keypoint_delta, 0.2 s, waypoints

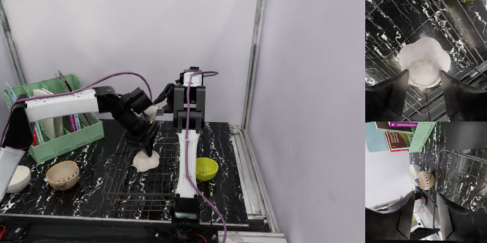R -111 485 1005, -83 46 31, 49 87 2, 38. L -135 549 784, 40 84 37, 76 -8 -64, 54. Camera 732, 0 48 88, 100 0 0

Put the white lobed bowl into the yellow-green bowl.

R500500500498496500502504500 L497481500478495536541489483
